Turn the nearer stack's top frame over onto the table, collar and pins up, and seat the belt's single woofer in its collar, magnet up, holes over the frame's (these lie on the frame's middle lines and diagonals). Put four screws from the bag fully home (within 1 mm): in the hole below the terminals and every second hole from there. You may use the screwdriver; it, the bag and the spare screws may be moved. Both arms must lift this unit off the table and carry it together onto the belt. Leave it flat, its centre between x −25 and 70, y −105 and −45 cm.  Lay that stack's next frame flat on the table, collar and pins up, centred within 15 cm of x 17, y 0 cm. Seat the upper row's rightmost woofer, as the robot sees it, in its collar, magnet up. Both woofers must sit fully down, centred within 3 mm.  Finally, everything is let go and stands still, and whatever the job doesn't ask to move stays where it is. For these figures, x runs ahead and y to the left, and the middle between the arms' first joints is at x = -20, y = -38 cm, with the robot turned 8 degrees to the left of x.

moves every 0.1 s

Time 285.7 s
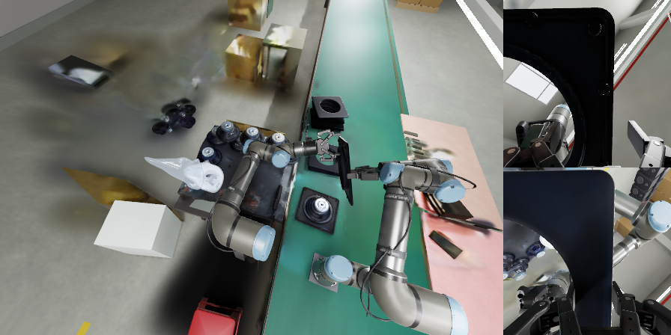C557 R599675356407534509470436430048 L607672395594466491482430569087

hold
L500501500500500500460
L500501500500500500460
L500500500500500500460
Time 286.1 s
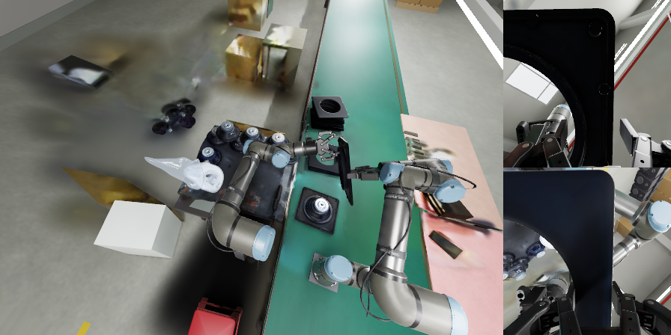C557 R599675356407534509470436430048 L607673395594466491482430569064

L500500500500500500460
L500500500500500500460
L500500500500500500460
L500500500500500500460
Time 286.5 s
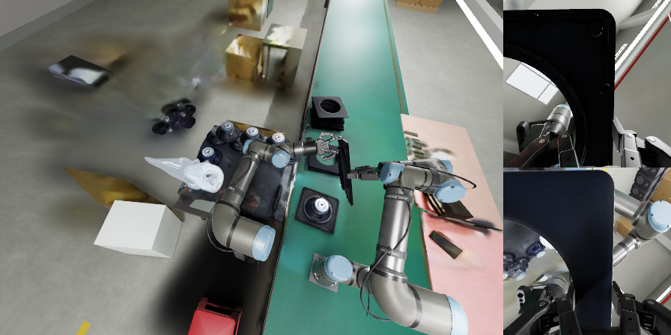C557 R599675356406534509470436429048 L607673395594467491482430569048

L500500500500500500460
hold
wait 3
R500500500500500500539
R500500500500500500539
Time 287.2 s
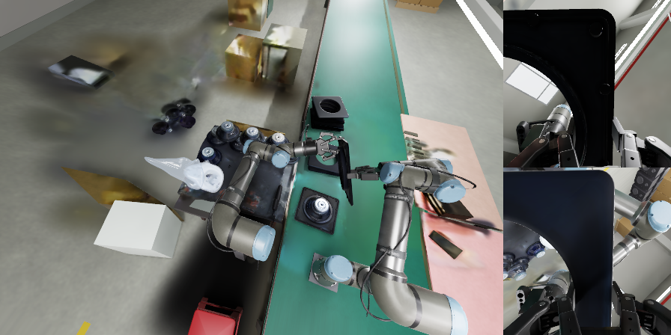C557 R599675356407534509470436430052 L607673395594467491482430569048

R500500500500500500539
R500500500500500500531
R500500500500500500517
hold
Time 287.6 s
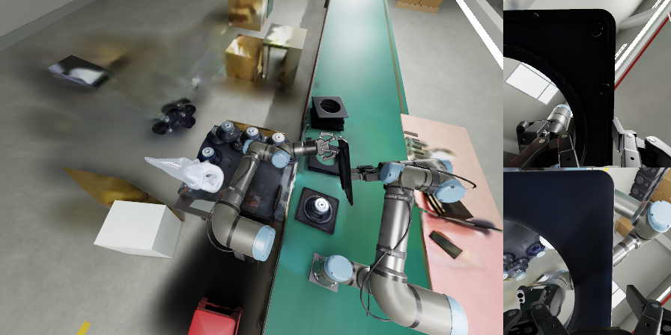C557 R599675356406534509470436430087 L607673395594467491482430569048

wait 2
L501501500
L502507500500502502490
L503515500500504505490
L504524500500506508490
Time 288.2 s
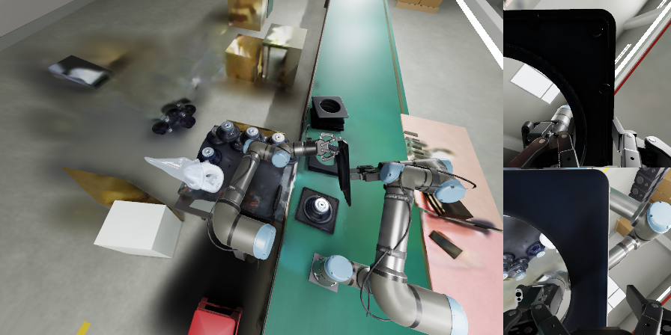C557 R599675356406534509470436430087 L608676395595470488486429570048

L504533502500507511490
L504542504500508513490
L502551505499509516490
L500560507499509519490
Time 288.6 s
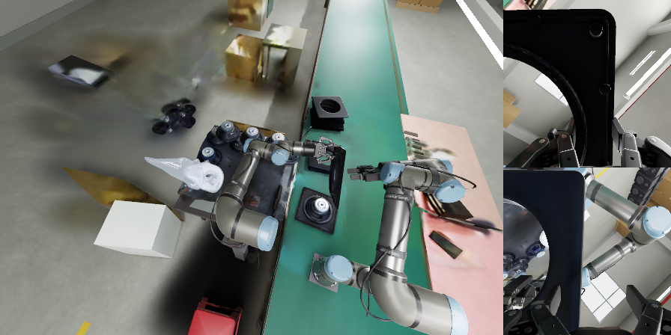C557 R599675356406534509470436430087 L609691397597486478506429570048

L496568510499509522490
L491575515499508524490
L486580519499506526490
L480586523499505528490
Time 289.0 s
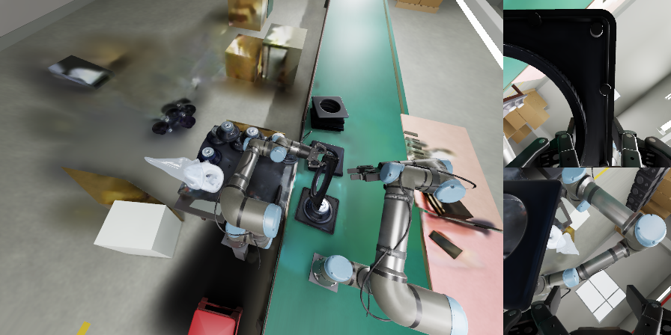C557 R599675356406534509470436430087 L607715401595511470530434569048

L474591527499503530490
L466592532499501532490
L460593537500498533490
L453592541500496533490
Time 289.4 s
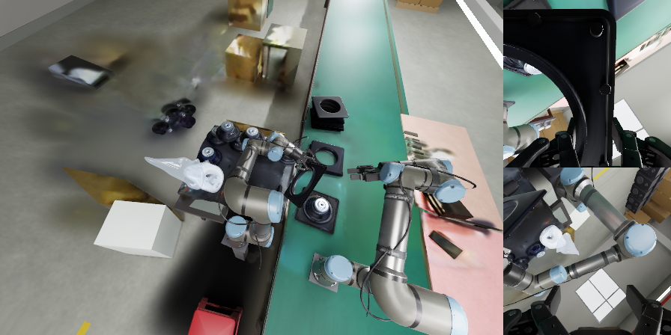C557 R599675356406534509470436430087 L596747412583546468554452569048

L446591544500494533490
L441585546501491533490
L436580547502489533490
L434573548503488532490
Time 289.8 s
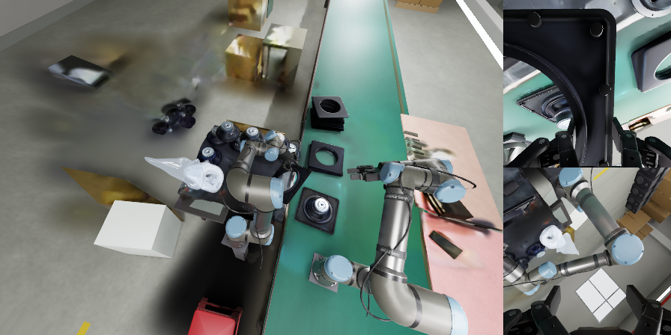C557 R599675356406534509470436430087 L572782430556580477562478575048

L432565547503487530490
L432558545504486528490
L433550542505486526490
L436542537505487524490
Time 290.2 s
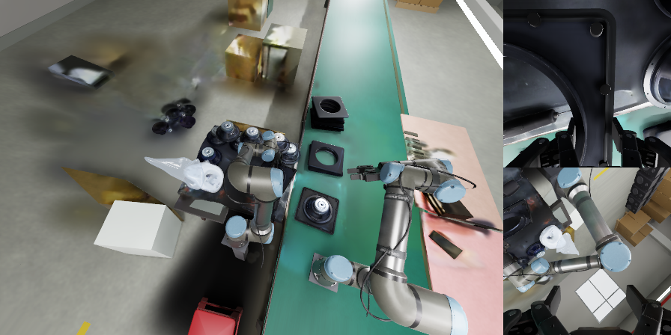C557 R599675356406534509470436430087 L548802446528595489553494585048

L441535533505487521490
L447527528505488518490
L455521523505489515490
L462516518504491513490
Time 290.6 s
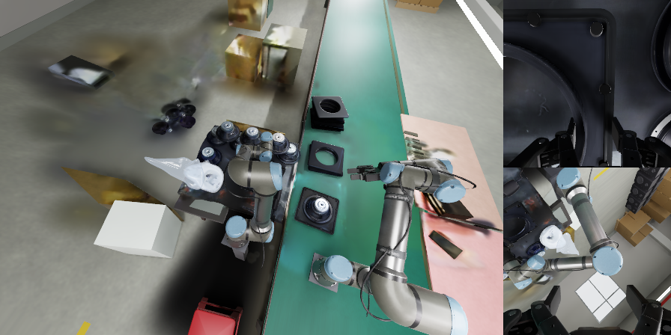C557 R599675356407534509470436430087 L532811456509600497542499591048

L472512513503493510490
L483507508501496506490
L493503504
L498500502
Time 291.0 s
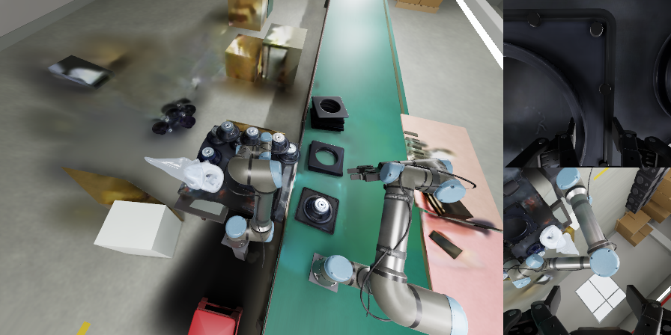C557 R599675356407534509470436430087 L524815459500600500537500593048

hold
hold
hold
R501501500499500492460 L499505500
R501501500499500484460 L499510500
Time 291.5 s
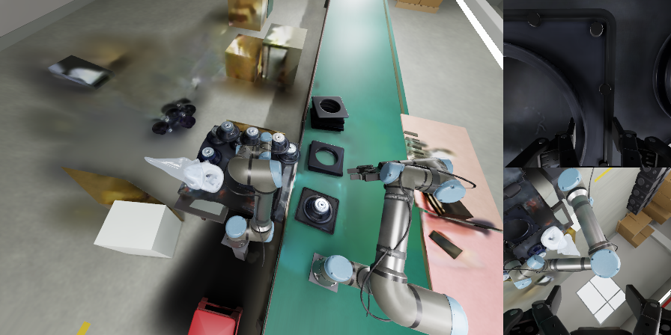C557 R599676356408539509466437430077 L524815459500600500537500593048

R501501500498500478460 L500515500
R501501499498500478464 L500515500
R501501499498500478480 L500515499
R501501499498500478488 L500515499
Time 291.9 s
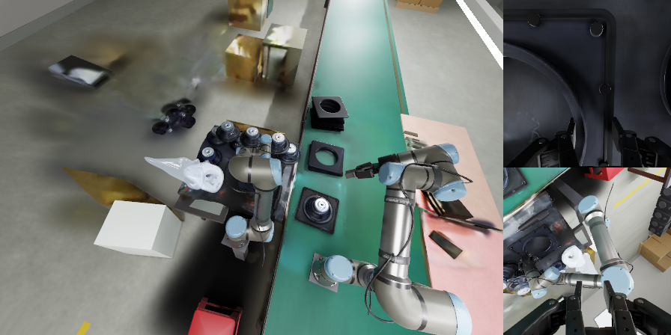C557 R599676356423563508450447431032 L524820459500600500536500593048

R501501500498500478500 L500515499
R501501500498500478500 L500514499
R501501500498500478500 L500511499
R502501500498500478500 L500508499
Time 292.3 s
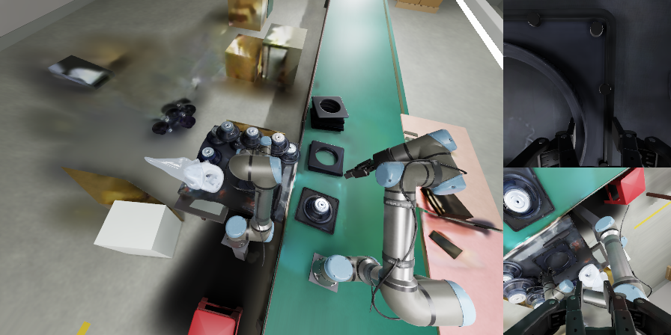C557 R600676355443582506437461432032 L524824459500600500536500593048

R501501500486519487500 L500507499
R501501500476538496500 L500507499
R500501500469554503500 L500505499
R500500500469554503500 L500502499
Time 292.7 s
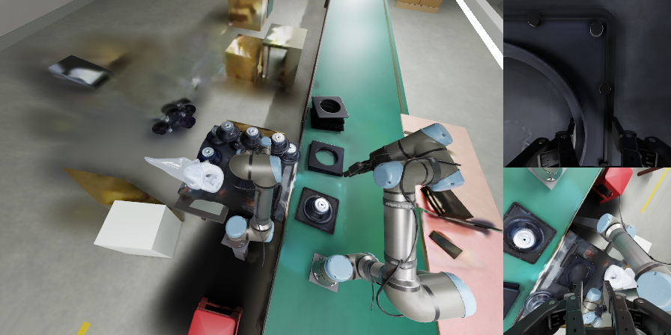C557 R600677355450587505416454470032 L524826459500600500536500593048

R500500500469554503500 L500501499500500500532
R500500500469554503500 L500501499500500500532
R500500500469553503500 L500500500500500500532
R500500500469553503500 L500500500500500500525
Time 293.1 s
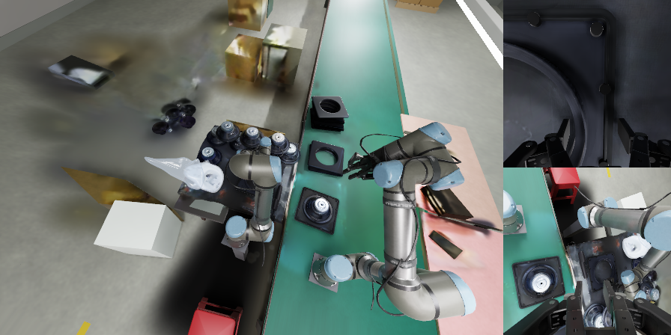C557 R600677356450587505429456555032 L524827459500600500536500593072

R500500500469553503500 L500495500500500500513
R500500500470552503500 L500490500
R501500500480535502500 L500490500
R500500500482531502500 L500490501
